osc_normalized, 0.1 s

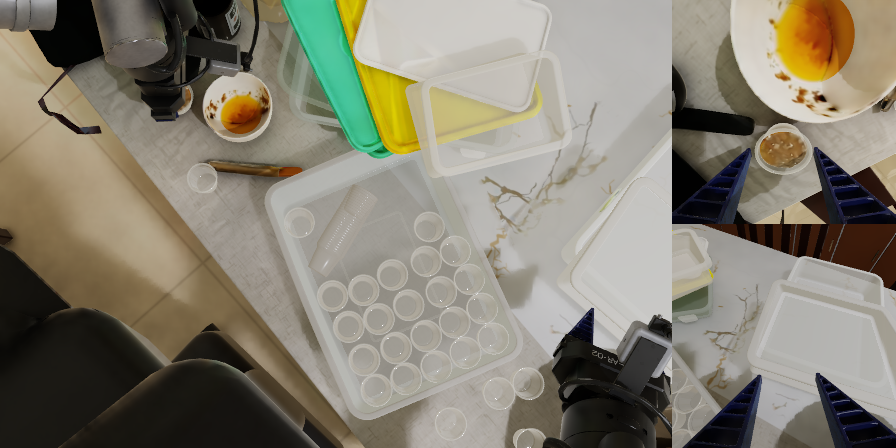R 430 -252 176, 76 21 -61, 33 -94 9, 55. L 292 403 36, 0 0 -100, -71 -70 0, 64. Camera 204 -4 965, 11 10 -99, 68 -74 0

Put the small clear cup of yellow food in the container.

[0.000, 0.000, 0.000, 0.000, 0.000, 0.000, -0.07, 0.002, 0.002, -0.007, 0.011, -0.002, -0.004, -0.13]
